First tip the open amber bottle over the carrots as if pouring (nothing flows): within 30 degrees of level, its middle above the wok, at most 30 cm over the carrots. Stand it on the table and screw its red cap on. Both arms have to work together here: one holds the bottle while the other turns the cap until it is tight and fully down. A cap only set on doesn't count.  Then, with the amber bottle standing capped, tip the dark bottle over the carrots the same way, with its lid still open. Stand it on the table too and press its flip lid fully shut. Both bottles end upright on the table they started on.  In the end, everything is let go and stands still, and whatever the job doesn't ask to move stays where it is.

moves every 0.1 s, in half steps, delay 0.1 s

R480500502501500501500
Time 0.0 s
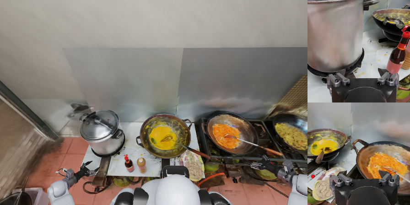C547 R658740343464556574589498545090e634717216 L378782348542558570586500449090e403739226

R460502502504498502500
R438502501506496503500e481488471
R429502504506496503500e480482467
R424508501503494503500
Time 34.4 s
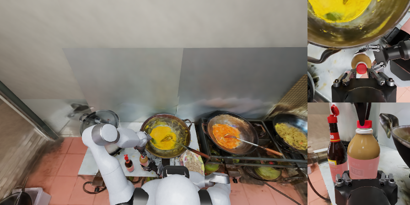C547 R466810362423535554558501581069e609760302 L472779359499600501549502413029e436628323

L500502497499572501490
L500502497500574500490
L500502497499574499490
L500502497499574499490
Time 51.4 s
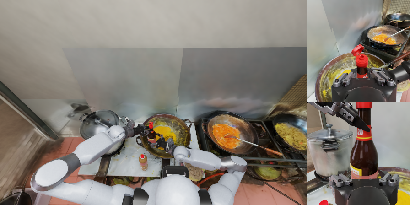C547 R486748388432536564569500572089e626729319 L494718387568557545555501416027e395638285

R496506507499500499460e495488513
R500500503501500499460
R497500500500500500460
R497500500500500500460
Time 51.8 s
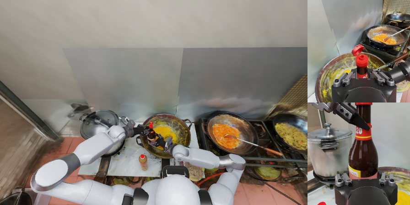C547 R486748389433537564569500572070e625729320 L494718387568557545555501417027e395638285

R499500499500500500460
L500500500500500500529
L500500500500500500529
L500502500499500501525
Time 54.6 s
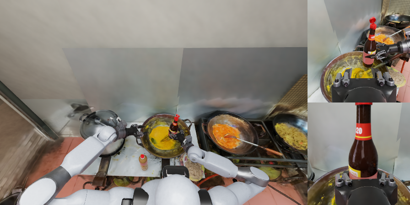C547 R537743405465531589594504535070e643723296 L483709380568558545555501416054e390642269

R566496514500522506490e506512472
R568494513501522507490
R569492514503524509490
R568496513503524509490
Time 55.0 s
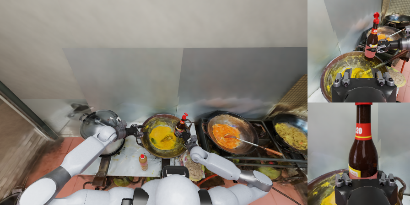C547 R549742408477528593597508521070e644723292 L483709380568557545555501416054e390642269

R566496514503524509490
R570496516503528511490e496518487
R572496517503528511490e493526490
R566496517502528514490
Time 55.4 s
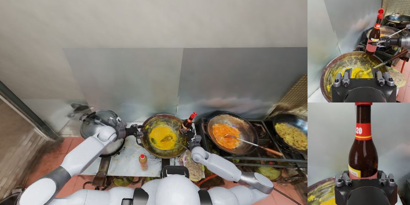C547 R563740411493525597599516503070e644725290 L483709380568557545555501416054e390642269

R567494516504528516490
R566494517504526516490
R567496516504526516490
R569498517505526517490
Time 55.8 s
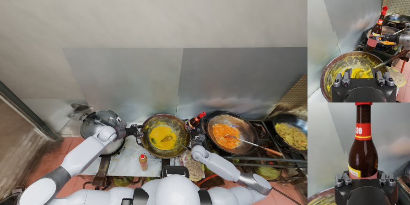C547 R578738415512521597594529482070e642729289 L483709380568557545555501416054e390642269

R567500516505526520490e489528494
R567500516504524521490e487528493
R567500516504522521490
R572500515505522523490
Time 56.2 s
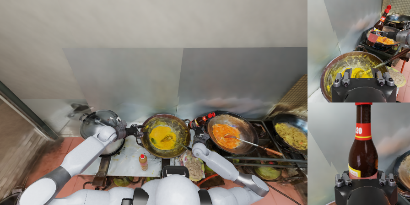C547 R592737418526521594584544467070e641733288 L483709380568557545555501416054e390642269

R572502515504520524490
R570504516504518524490
R570502516506516524490e496516482
R572506515505514526490e498514474
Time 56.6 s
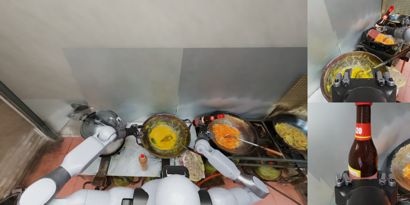C547 R606737421534523591569560459070e641734286 L483709380568557545555501416054e390642269

R570508513505512528490
R572506512506510527490
R575506512508508526490
R575510512508506528490
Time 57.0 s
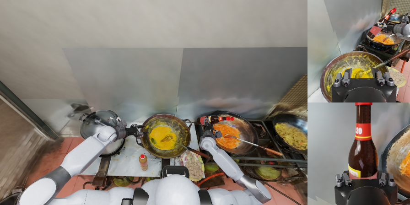C547 R619739424535527590551575458070e641736281 L483709380568557545555501416054e390642269

R573512510506506530490e498512466
R575512509508504528490e497518465
R570514510509500530490
R572518509508500531490
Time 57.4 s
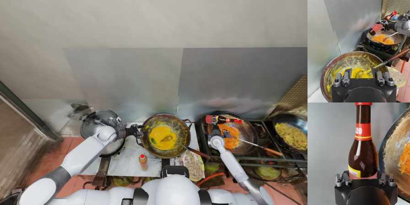C547 R632742426530530590531587461070e641738275 L483709380568557545555501416054e390642269

R571516507508500528490
R545508504507498516490
R537508504504498513490
R528508506505494517490
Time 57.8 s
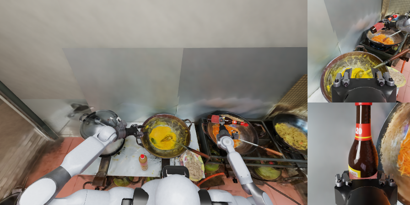C547 R642745427525531592517592464070e640740270 L483709380568557545555501416054e390642269

R535506505507496516490
R525504503504498510490e492514494
R517504503503498509490e492512497
R513502505504496507490
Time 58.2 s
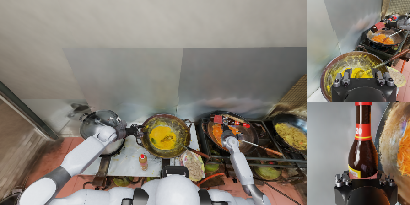C547 R648747428521531593508594467070e639741269 L483709380568557545555501416054e390642269

R514500503504496507490
R510502502504496507490
R508498503504496504490
R508500503504498504490
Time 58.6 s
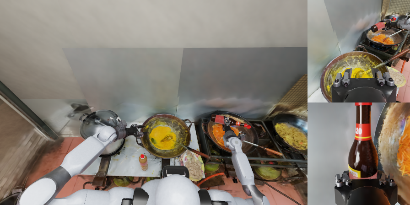C547 R651748428518530594504595469070e638743269 L483709380568557545555501416054e390642269

R508498503503498506490
R504498502503496506490
R500496503
R497494503
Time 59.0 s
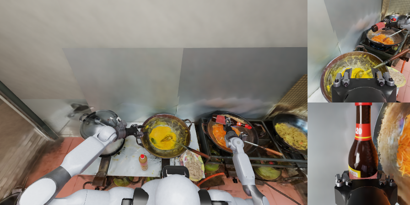C547 R653749428517530594501595469070e638743268 L483709380568557545555501416054e390642269

R494494503
R493494501
R494494503
R496494501
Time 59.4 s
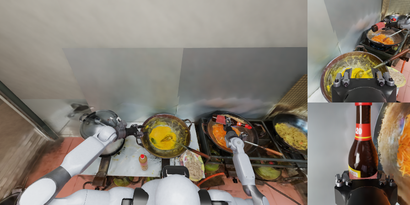C547 R653749428517530594501595470070e638743268 L483709380568557545555501416054e390642269

R499494501
R499496501
hold
hold
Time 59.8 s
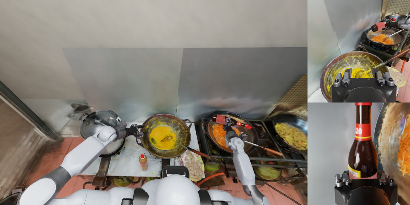C547 R653748428516529594502595470070e638742268 L483709380568557545555501416054e390642269

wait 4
R483496497500496492490 L499504499499498501500
R469490494498490483490 L496506496
R448486489495484474490 L493510490497498503500
R440486486495482469490 L490512487497498506500
R433488484497480467490 L490512487496498507500
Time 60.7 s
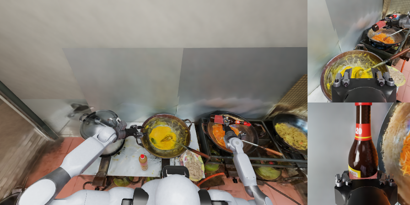C547 R645745427512528595520593470070e641738266 L482711379566559546556500417054e391641268

R430490484497480467490 L489512488497498506500
R433490484497480467490 L489514488496498504500
R433492484497480467490 L489516488494498506500
R433494484498480469490e512478492 L490514487496498507500
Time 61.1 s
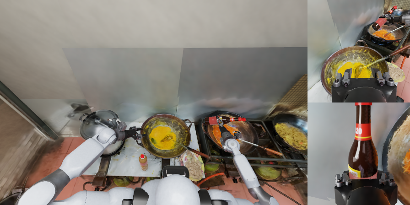C547 R633742424506528596543586472070e644732264 L480713377564563545558500418054e392640266

R431494483498480469490e509480495 L490512487497498506500
R431494483499482470490 L490512487496498504500
R434496483499482470490 L490514490496498504500
R431500483501480472490 L492514488496498504500
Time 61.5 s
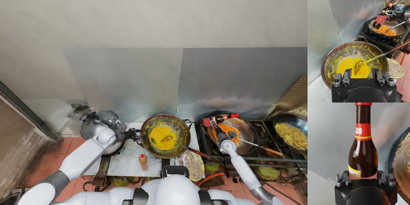C547 R617740421498528596567572480070e647726263 L478716375561566544559499419054e393639264

R433498484501480472490 L490514487496498504500
R433500481502480473490 L490514487496496507500
R434498483502482473490 L490514487496496507500e519478493
R434500483503482475490 L492514488496498504500
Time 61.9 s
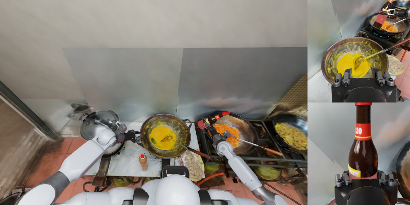C547 R605740418490529595580559491070e649722263 L476718373558569543561499420054e394637263

R431502483503480477490 L490514487496498504500
R433502481503480477490e498508504 L490514487494498506500
R435502481505482479490e496512504 L492514488496498507500e521476496
R434502480505482482490 L492514488497498506500e524474496
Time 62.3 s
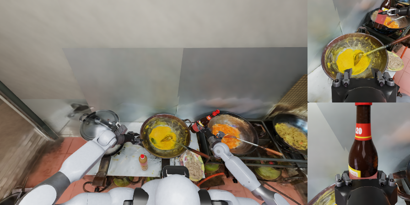C547 R590741414481529594590544505070e649721264 L474721370555573542562498421054e397634262

R433504478503482483490 L492518486494498506500
R435504479505482485490 L490518487494498506500
R435504479506480486490 L492516488494498506500
R436506476505480487490 L493516487494496506500
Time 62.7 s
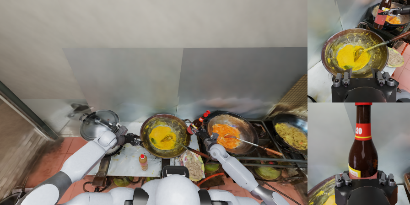C547 R575742409469530590593530522070e649722266 L472724368551576540563498423054e401630261

R437506474506482489490e493520504 L493516487496496504500e526476498
R437504472506482489490e491522503 L492518486497498506500e527474499
R437506469504482490490 L490520487496498507500
R439504467504482493490 L493518487494498506500
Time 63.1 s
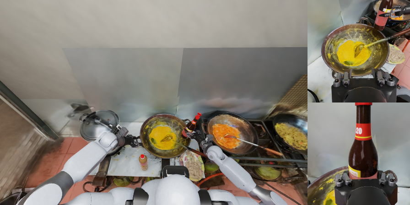C547 R563743403460531586591522534070e648724266 L471726366548578539565498424054e404627261

R437502466504482493490 L493516487494498506500
R439500464504484493490 L493516487494498506500e525478503
R440498463504484496490 L493518487494496506500e530474505
R440498460503482497490 L493518487494496506500
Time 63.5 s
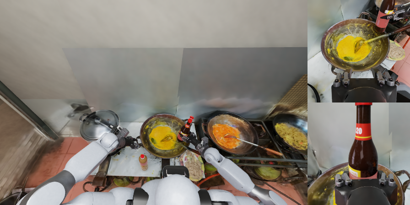C547 R549744395449532580586515548070e648724267 L469729364544582537567498426054e407624262

R444500459503484497490 L495518486494498506500
R446498458503484497490e494514497 L493518487494498506500
R445498456503484497490e493516498 L495518489496498507500e528478509
R445498456503486500490 L496518487496498507500e532476511
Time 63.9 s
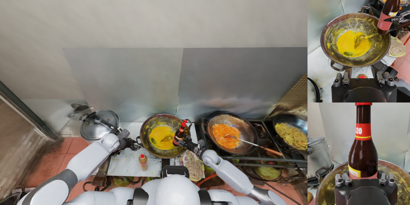C547 R539745387441533574580512558070e648725267 L468732362541584535568498427054e410622262

R445498453503486500490 L496520487493498507500
R445500450501484501490 L496520487494498506500
R448500451501484501490 L496518490496496507500
R449502452501486501490 L498518486494496506500e531480512
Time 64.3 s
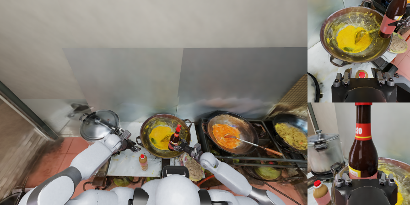C547 R529745377433533567573510568070e647726267 L467735360536587533570498428054e415618264

R448502451501488501490 L498518486494498506500e534478515
R446504449500488503490 L496520487493498507500
R448506448500486503490 L497520489493498507500
R449510449500488503490 L500520489496498507500
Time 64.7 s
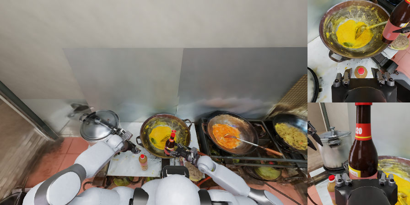C547 R518748365426534559565510576070e646729268 L467739357532590530572498430054e420615267

R450514451500490503490 L500520489496498507500
R450520451500490503490 L502520487494498506500e535482519
R452526449500490503490 L500518489494498506500e539482521
R452532452500492503490 L499520487493498507500
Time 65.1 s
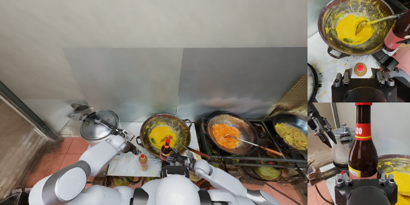C547 R509752355422534553558509581070e644733268 L467742355528592527573498432054e425613271

R452534455500492503490 L503520489494498506500
R454540461500494503490 L503520489494498506500
R458546465 L503520489494498506500
R463554469500498503490 L504520490496498507500e536488524
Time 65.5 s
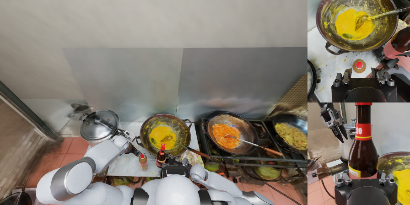C547 R501761347420534549554507584070e640739267 L467746354524594525575498434054e429611274

R463556472 L506520489494498508500e538488525
R468560481500500500490 L506520489493498507500
R469562482 L506520492494498506500
R473562489501502501490 L504518493494498506460
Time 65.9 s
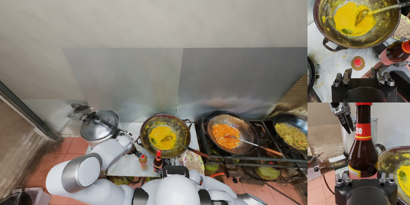C547 R495772343419535548553506585070e636745266 L468749352520596522576499435054e434609279

R476566492503502500490 L506518492494498506460
R480570499 L509518495497498506460
R482568504500504500490e465538481 L509518495497498506474
R486568511e465538481 L512518492494500506487
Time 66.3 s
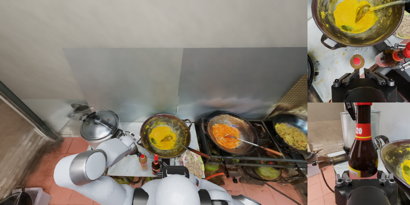C547 R492787343420536549553503585070e631751265 L470753351516597519578500437000e437609284

R487564515501504501490 L510518493494500506500e502504528
R494564525 L510516496496498504500e498506527
R494564525 L514516495496498504500
R496562531503504500490 L513516496496498504500
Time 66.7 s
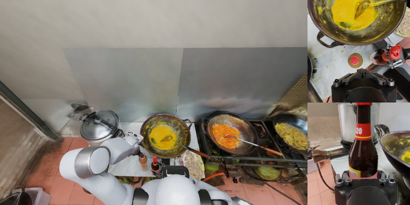C547 R491801347421536549554502584070e626756264 L472756350512598516579500438000e439610289

R498556530 L511516497496500504500e504506527
R495532515 L506510500e492508518
R495526513e479518492 L510508499499500501500
R491522514e478518491 L509508497497498503500
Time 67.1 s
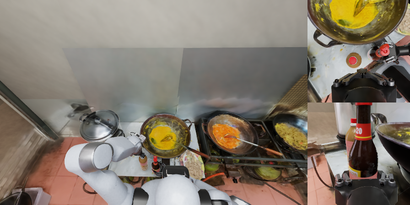C547 R491810351422536550554501584070e623759265 L474758350510598514579500439000e440610293

R495526515 L509510497
R498514510 L504506502e490506512
R494506508 L504506502e487508512
R491504508 L507506499499500501500
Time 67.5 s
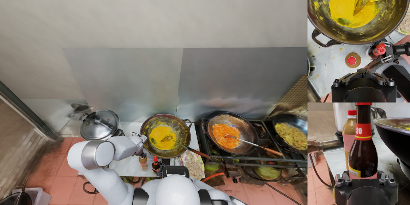C547 R492816353422537550555501584070e621761265 L475759350509599513579501439000e441611295

R491508505 L507506499
R491506503 L504506499
R490500501 L503504500e491506508
R490498501 L504504499499500501500e491506511
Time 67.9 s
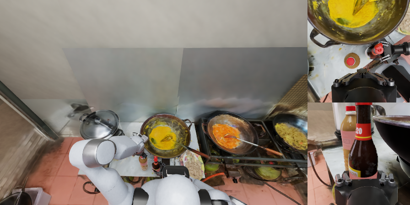C547 R492818354422537551555501584070e620762265 L476760350508599513579501439000e441611297

R490500501 L506506497
R490504501 L506506500499500501500
R492504500 L506504500
R493504498
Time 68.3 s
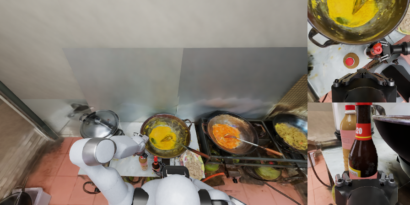C547 R492819355422535551555501584070e619762266 L477761350508599512580501440000e441612298

R493504496
R493504496
R494504494
R496504496
R496504496
R496504496
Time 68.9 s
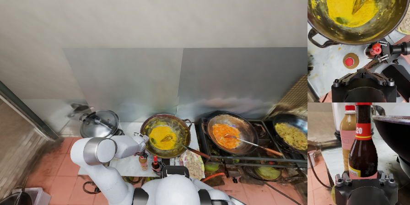C547 R491819355422535551555501583070e619762266 L477761350508599512580501440000e441612298

R497504494
R499504496
R499502496
R500502497
R500502497
R500502497
R500502497
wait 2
L511502506
L522506512
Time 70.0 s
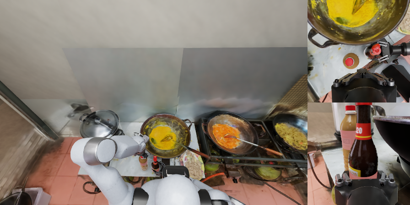C547 R491819354422535552555501583070e619763265 L478761350508599512580501440000e442612300

L540508522
L554510528e513518548
L560510531e507524554
L563510528
